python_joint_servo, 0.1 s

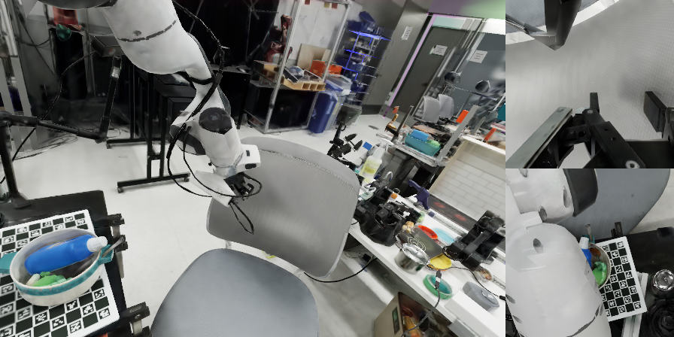R joints 12 45 6 -103 72 179 -82, 701 148 178, 47 22 -86, -40 91 1, 49. Camera 312 -400 657, 54 69 -49, 84 -50 22
arm.servo_j([0.201, 0.792, 0.111, -1.800, 1.261, 3.130, -1.426])
arm.gripper.move(0.049)

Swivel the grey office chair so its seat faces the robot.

arm.servo_j([0.291, 0.900, 0.017, -1.645, 1.211, 3.147, -1.249])
arm.gripper.move(0.048)
